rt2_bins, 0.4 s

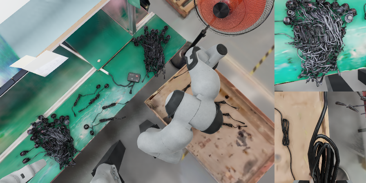R 256 -809 294, 10 2 -99, 99 5 10, 26. L 307 397 453, 4 -3 -100, 0 -100 3, 78. Camera 226 -239 1246, 13 -10 -99, -59 -81 0

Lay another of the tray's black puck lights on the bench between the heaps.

0 128 177 149 127 133 129 202 128 128 128 128 128 128 0
